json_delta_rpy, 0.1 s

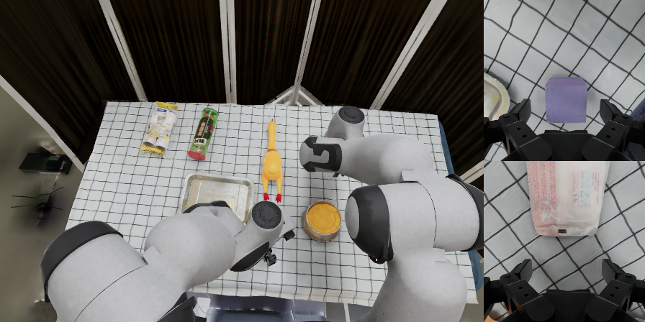R 568 -240 41, 0 0 -100, -60 -80 0, 85. L 276 -10 56, 1 1 -100, -87 -50 -1, 85. Camera 50 30 1077, 46 2 -89, 4 -100 -1

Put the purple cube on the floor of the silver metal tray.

{"right": {"position": {"x": -0.4, "y": 0.0, "z": -0.1}}, "left": {"position": {"x": 0.1, "y": 0.1, "z": -1.6}}}
